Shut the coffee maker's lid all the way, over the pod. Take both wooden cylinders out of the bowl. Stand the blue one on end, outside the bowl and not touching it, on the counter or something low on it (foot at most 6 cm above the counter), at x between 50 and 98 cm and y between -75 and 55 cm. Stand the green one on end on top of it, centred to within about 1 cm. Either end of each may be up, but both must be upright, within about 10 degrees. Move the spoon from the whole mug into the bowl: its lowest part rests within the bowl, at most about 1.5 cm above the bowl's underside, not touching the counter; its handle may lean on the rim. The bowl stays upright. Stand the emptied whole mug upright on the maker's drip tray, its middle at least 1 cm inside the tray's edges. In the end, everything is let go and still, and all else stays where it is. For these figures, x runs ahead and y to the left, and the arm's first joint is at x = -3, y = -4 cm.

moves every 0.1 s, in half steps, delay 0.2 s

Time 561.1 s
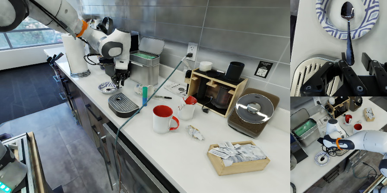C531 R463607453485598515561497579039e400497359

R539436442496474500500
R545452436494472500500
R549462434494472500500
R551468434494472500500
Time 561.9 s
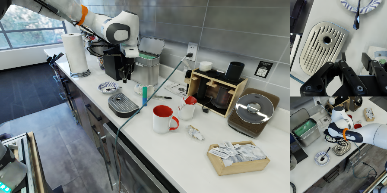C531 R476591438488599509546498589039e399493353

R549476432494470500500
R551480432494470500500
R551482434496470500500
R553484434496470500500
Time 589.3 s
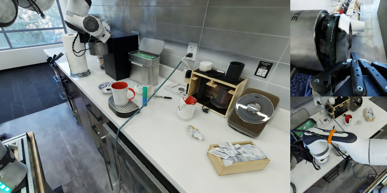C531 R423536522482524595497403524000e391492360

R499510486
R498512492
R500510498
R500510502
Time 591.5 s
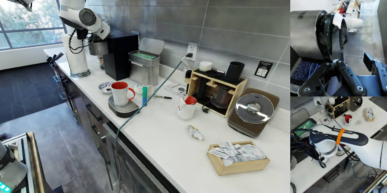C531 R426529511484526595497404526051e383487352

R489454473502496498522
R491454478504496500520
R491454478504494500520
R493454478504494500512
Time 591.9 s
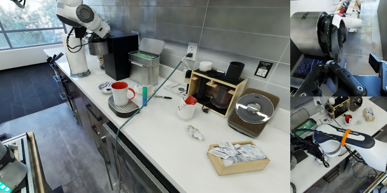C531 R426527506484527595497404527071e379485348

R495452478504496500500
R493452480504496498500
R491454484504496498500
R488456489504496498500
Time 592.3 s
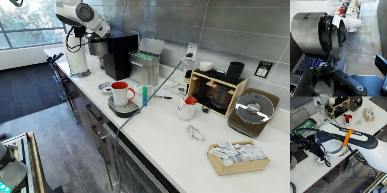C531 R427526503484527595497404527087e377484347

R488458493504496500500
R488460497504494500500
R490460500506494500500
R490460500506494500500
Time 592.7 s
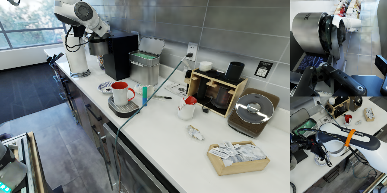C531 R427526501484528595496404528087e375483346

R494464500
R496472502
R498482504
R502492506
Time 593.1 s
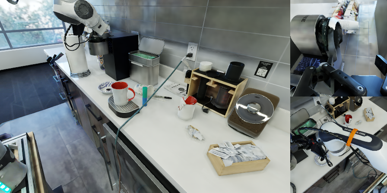C531 R426523501483526595496404526087e374483345

R504498506
R504502506
R504502506
R504502506
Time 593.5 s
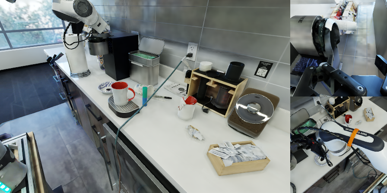C531 R425520500482525595496403525087e373483344

R504502506
R504502504
R502502504
hold
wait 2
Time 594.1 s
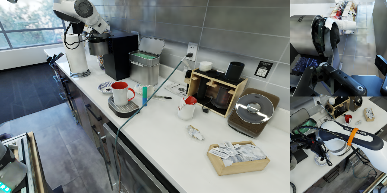C531 R426520501482525595496403525087e374483345

hold
hold
hold
hold
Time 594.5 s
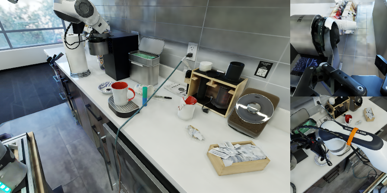C531 R426520501482525595496403525087e374483345

hold
hold
hold
hold
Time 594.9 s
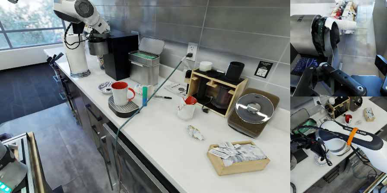C531 R426520501482525595496403525087e374483345

hold
hold
hold
hold
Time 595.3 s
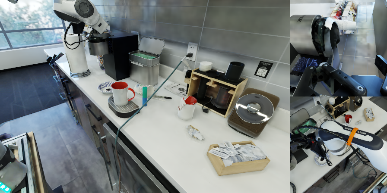C531 R426520501482525595496403525087e374483345

done
